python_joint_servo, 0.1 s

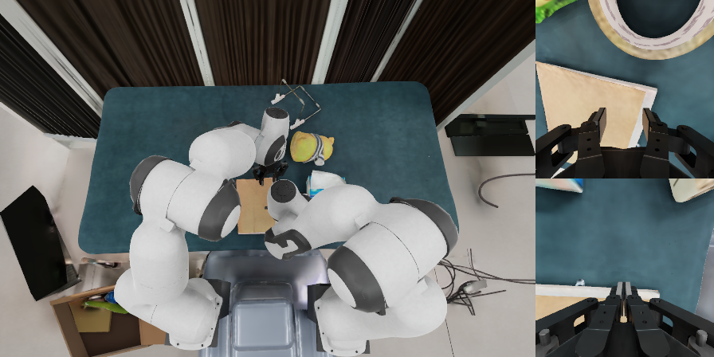R joints 13 6 21 -162 -11 167 83, 288 -33 42, 0 -1 -100, -99 -13 0, 1. L joints -22 27 -5 -121 -3 129 -87, 432 16 45, -33 7 -94, 28 -95 -17, 41. Camera 31 -1 1169, 34 2 -94, 4 -100 0
right.servo_j([0.224, 0.106, 0.374, -2.827, -0.194, 2.919, 1.444])
right.gripper.move(0.001)
left.servo_j([-0.384, 0.466, -0.082, -2.112, -0.056, 2.246, -1.516])
left.gripper.move(0.041)

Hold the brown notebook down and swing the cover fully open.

right.servo_j([0.235, 0.133, 0.359, -2.815, -0.220, 2.936, 1.469])
right.gripper.move(0.000)
left.servo_j([-0.386, 0.471, -0.083, -2.101, -0.073, 2.226, -1.523])
